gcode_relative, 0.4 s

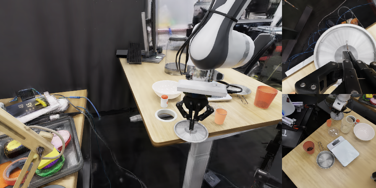R 425 92 25, -12 21 -97, 88 48 0, 4. Camera 207 528 411, 65 -58 -48, -67 -74 -2

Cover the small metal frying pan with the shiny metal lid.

G91 G1 X-2.7 Y-5.5 Z40.1 A0.0 B-0.2 C1.4 S0.0
